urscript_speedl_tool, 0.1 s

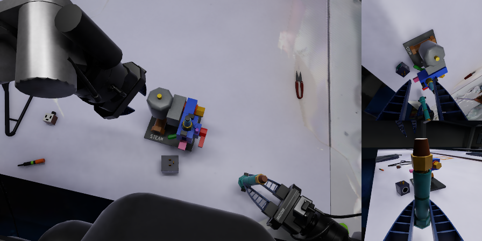R 184 667 89, -77 7 63, 63 -1 78, 24. L -99 514 250, 24 95 18, 58 -29 76, 40. Camera 776, 0 93 37, 100 0 0

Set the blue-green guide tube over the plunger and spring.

speedl(in_tool([0.104, 0.022, 0.095, 0.21, 0.12, -0.05]), a=5) # right
rq_move(255) # right
speedl(in_tool([0.000, 0.000, 0.000, 0.00, 0.00, 1.23]), a=5) # left
rq_move(154) # left
